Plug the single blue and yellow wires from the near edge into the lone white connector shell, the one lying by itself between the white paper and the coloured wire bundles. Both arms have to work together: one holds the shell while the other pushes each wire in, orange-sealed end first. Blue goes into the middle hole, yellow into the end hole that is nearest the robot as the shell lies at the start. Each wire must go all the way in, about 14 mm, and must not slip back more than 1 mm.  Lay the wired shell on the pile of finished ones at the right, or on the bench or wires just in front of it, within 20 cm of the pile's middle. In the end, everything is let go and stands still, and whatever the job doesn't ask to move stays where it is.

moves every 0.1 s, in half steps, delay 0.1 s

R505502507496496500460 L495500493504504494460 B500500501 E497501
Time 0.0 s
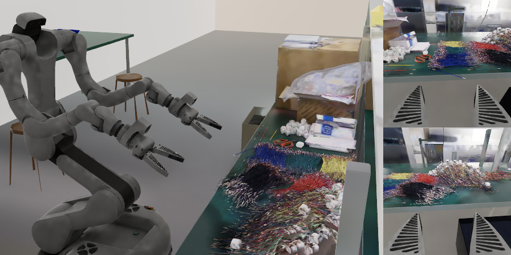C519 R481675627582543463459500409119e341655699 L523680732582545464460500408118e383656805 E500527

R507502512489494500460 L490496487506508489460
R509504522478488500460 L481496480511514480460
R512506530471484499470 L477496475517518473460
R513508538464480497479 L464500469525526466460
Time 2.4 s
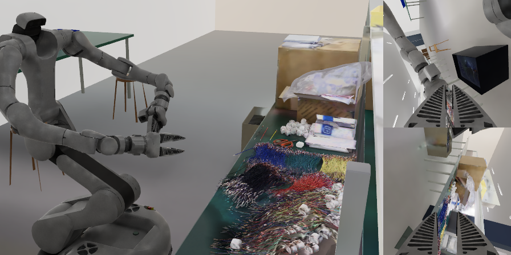C519 R486678692583521552504405531044e336642658 L447676708485533407542587525014e408619841 E500527

R493482542454460493500 L433478489522554454500
R493482546454460493500 L434474486520554455500
R493482546454460493500 L432478487521554457500
R492480544454460493500 L435476488521554457500e545418447
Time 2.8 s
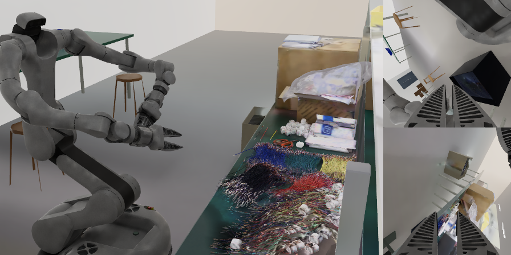C519 R483678701567538564488421560044e347631655 L432676707466556425574566515014e417607833 E500527

R491482542455460495500 L437476489520554455500e540408440
R491480542455458495500 L449470491518554454500
R492480544455458495500 L445472492519556456500
R492476544454460493500 L442476496521556457500
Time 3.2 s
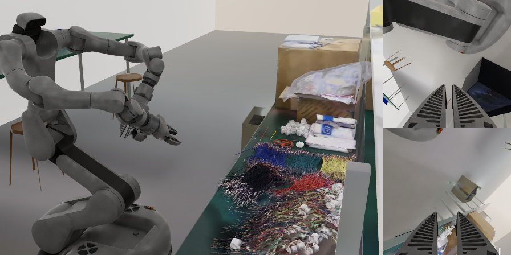C519 R480678709548558565465444575044e359618657 L419675707461578450591540491014e424592821 E500527

R490478543454460493500 L443476497520558455500e510386409
R487480542455458495500 L444478501519558456500e498376406
R487478542455458495500 L453468496517558456500
R491478541456460494500 L456474499516556459500
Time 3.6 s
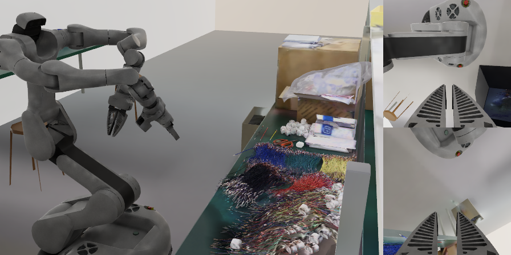C519 R476677717533577555442471576044e369606662 L407673708472593478589517459014e425573803 E500527

R488480539459462495500 L457480507516552461500
R491482532466470497500 L465486510513542469500e454404424
R493484525472476496500 L471488510512536476500e447408435
R494490518479482496500 L484484498507530480500
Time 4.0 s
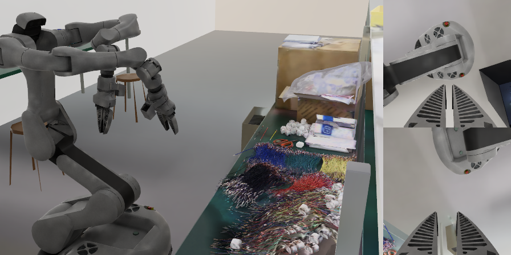C519 R473674724523589540424491564044e376595670 L399671711490599495574504433014e419556787 E500527

R493492514482484499500 L484490502507522484500
R494496507487490501500 L490496502504514490500
R502494506493494499500 L495498504503510492500e468458481
L502498504503504497500e474462489
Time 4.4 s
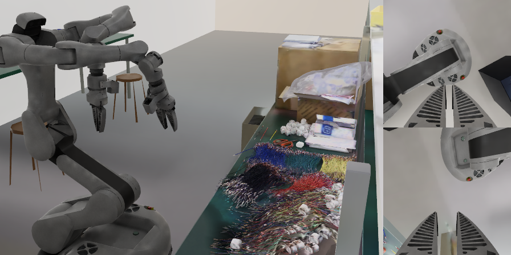C519 R472673726521592532418498558044e378591675 L396670711499600500564501424014e413548780 E500527

L503492492
L501498497
hold
hold
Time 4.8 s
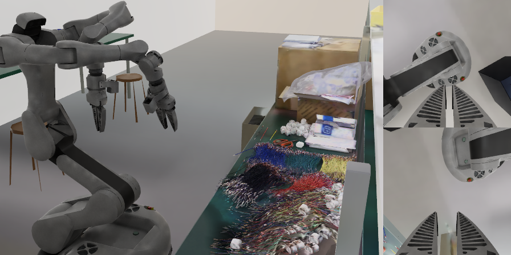C519 R472673726521593532418499557044e379591675 L396669711500600501563501423014e410544778 E500527

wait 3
B504502501
B509503501
B514505501
B518506501
B519508501
B520509501
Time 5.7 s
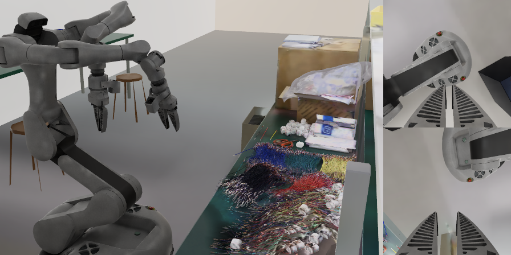C519 R475673726521593531418499557044e381591675 L399669711500600501564501423014e413544778 E500527

B520509501
B520509501
B520509501
B520509501
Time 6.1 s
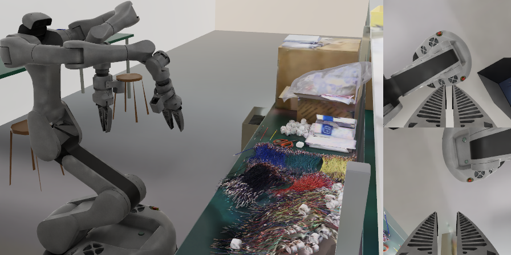C519 R479673726521593531418499557044e386591674 L404669711500600501564501423014e417544778 E500527

B520509501
B520509501
B520509501
B520509501
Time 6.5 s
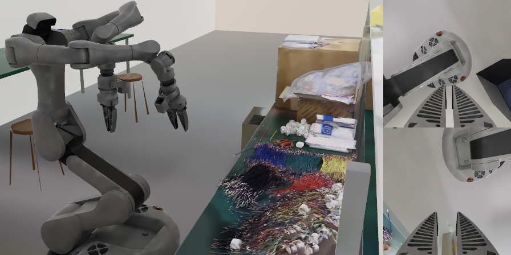C519 R484673726521593531418499557044e391591674 L409669710500600501564501423014e422544777 E500527

B521509501
B521509502
B521509502
B521509501
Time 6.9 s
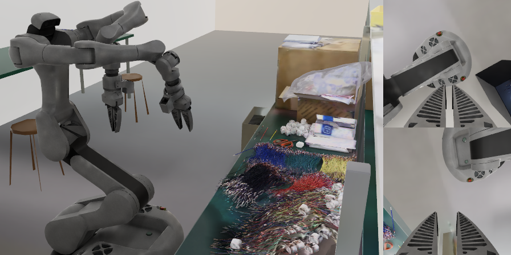C519 R489673726521593532417499556044e396591674 L414669710500600501564501423014e427544777 E500527

B520509501
B520509501
B520509501
B520509501
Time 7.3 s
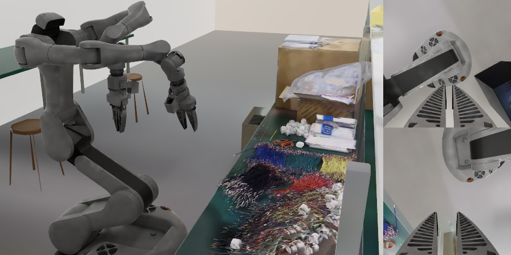C519 R494673725521593532417499556044e401591674 L419669710500600501564501423014e432544777 E500527

B520509501
B520509501
B520509501
B520509501
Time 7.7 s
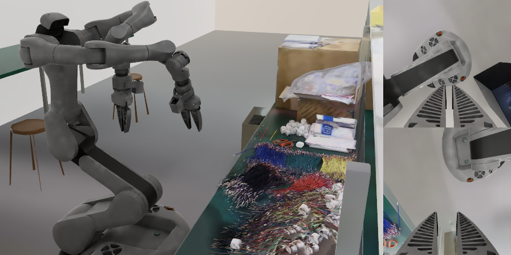C519 R499673725521593532417499556044e406591673 L424669710500600501564501423014e437544777 E500527

B520509501
B520509501
B520510501
B520510501
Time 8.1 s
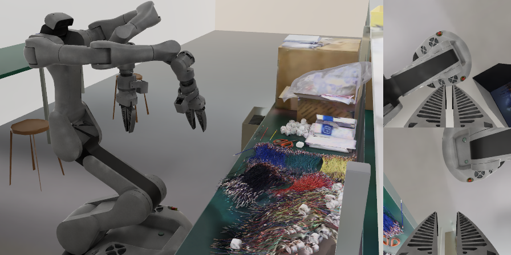C519 R504673725521593532417499556044e411591673 L429669710500600501564501423014e442544777 E500527

B521510501
B521509501
B521509501
B520509501
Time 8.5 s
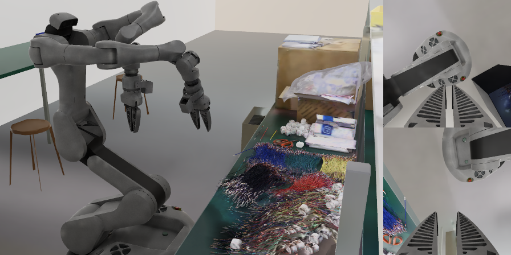C519 R509673725521593532417499556044e416591673 L434669710500600501564501424014e447544777 E500527

B520509501
B520509501
B520509501
B520509501
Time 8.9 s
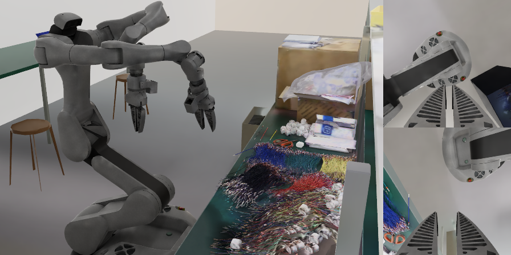C519 R514673725521593532417499556044e421591673 L439669710500600501565501424014e452544777 E500527

B520509502
B520509502
B520509501
B520509501
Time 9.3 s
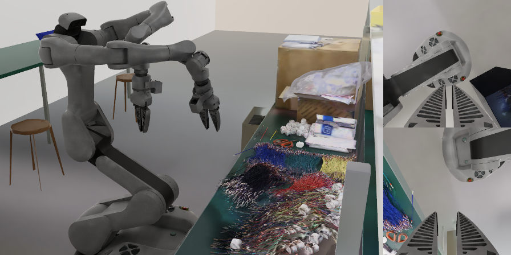C519 R519673726521593532417499556044e427591673 L444669709500600501565501424014e457544777 E500527

B521509501
B520509501
B521509501
B520509501
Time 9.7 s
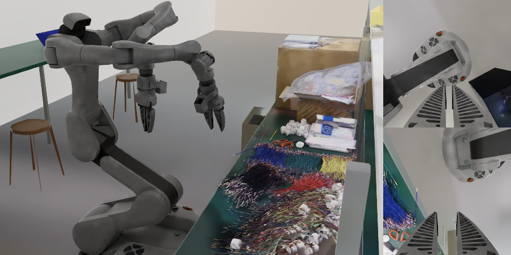C519 R524673725520593532417499556044e432591673 L449669709500600501565501424014e461544777 E500527

B520509501
B520509501
B520509501
B520509501
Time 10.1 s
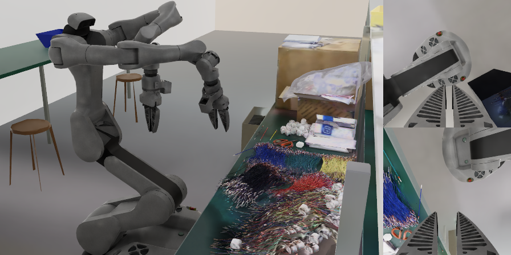C519 R529673725520593532417499555044e437591673 L454669709500600501565501424014e466544776 E500527

B521509501
B521509501
B521509501
B521509501
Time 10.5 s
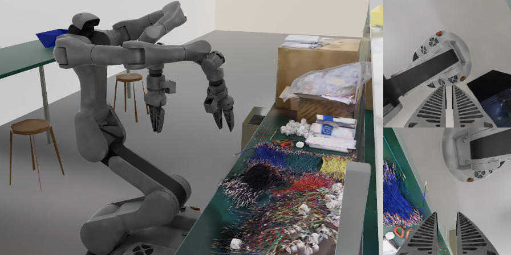C519 R534673725520593532417499555044e442591673 L459669709500600501565501424014e471544776 E500527

B520509501
B520509501
B520509501
B520509501
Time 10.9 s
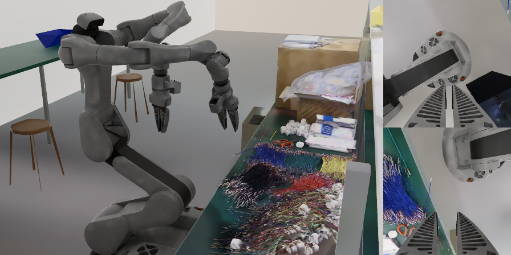C519 R539673725520593532417499555044e447591672 L464669709500600501565501424014e476544776 E500527

B520509501
B520509501
B520509501
B520509501
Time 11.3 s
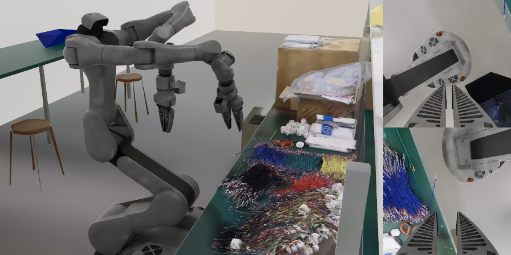C519 R544673725520593532417499555044e452591672 L469669709500600501565501424014e481544776 E500527

B520510502
B520510502
B521510501
B521509501
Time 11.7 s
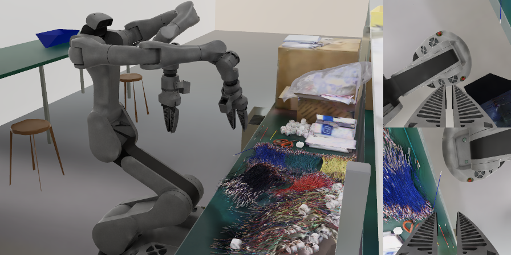C519 R549673726520593532416499555044e457591672 L474669709500600501565501424014e486544776 E500527

B521509501
B520509501
B520509501
B520509501
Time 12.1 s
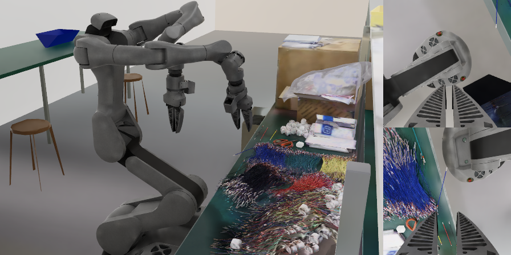C519 R554673726520593532416499555044e462591672 L479669709500600501566501424014e491544776 E500527

B520509501
B520509501
B521509501
B521509501
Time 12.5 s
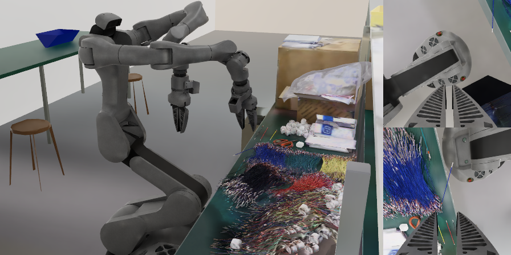C519 R559673726520593532416499555044e467591672 L484669709500600501566501425014e496544776 E500527

B521509501
B520509501
B520509501
B520509501
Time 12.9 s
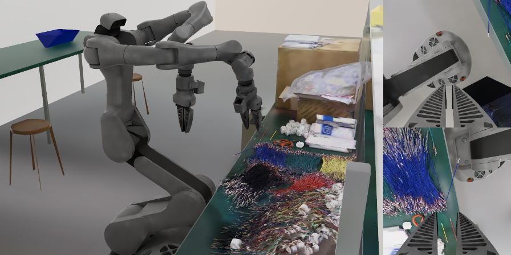C519 R564673726520593532416499555044e472591672 L489669709500600501566501425014e501544776 E500527

B520509501
B520509501
B520509501
B520509501
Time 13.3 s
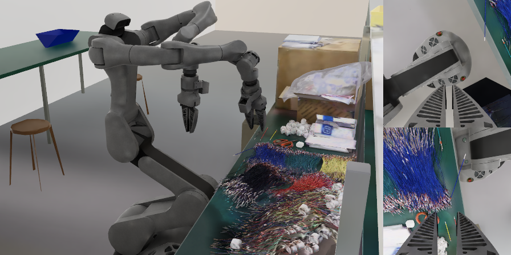C519 R569673726520593532416499554044e477591672 L494669709500600501566501425014e506544776 E500527

B521509501
B521509501
B521509501
B521509501
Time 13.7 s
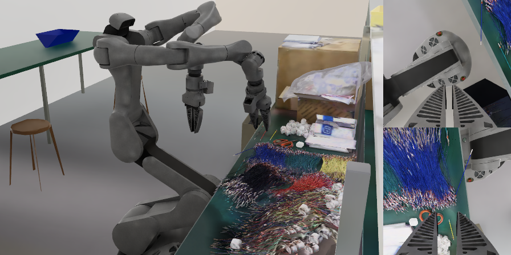C519 R574673726520593532416499554044e482591672 L499669709500600501566501425014e510544776 E500527

B520509501
B520509501
B520509501
B520509501
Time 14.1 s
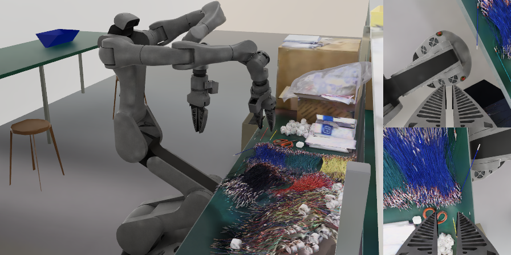C519 R579673726520593532416499554044e487591672 L504669709500600501566501425014e515544776 E500527

B520509502
B520509501
B520509501
B520509501
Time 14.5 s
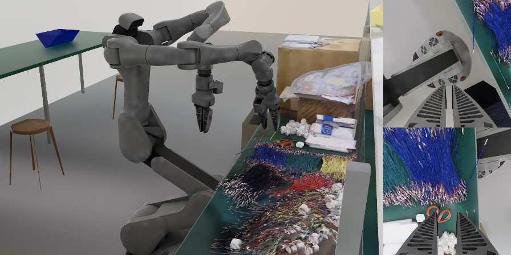C519 R584673726520593532416499554044e492591672 L509669709500600501566501425014e520544776 E500527

B520509501
B521509501
B521509501
B521510501
